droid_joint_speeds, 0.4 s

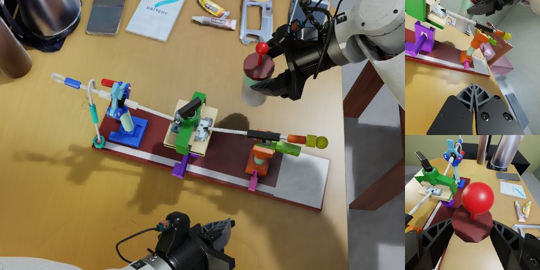R joints -31 -62 31 -60 16 16 69, 525 -17 149, 2 70 -71, 100 1 4, 53. L joints 46 -30 24 -134 -76 -28 39, 256 15 89, 64 -57 -51, -28 -80 54, 0. Camera 92 42 834, 40 4 -91, 11 -99 0

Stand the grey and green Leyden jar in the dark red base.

[0.01, 0.22, 0.00, -0.05, 0.04, -0.25, 0.28, 0.87, 0.00, 0.01, 0.00, -0.01, 0.00, 0.00, 0.00, 1.00]
